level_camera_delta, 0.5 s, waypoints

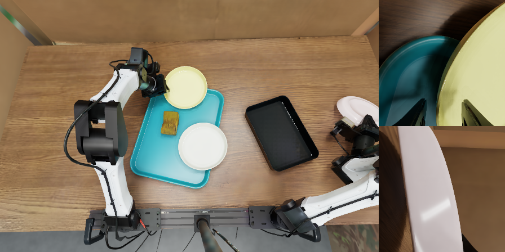R 633 711 273, 45 8 89, 2 -100 8, 14. L -120 753 419, 39 89 24, 90 -42 9, 31. Camera 788, -2 94 33, 100 2 0

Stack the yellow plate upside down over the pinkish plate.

R503500504501500502486 L499505496498499500499
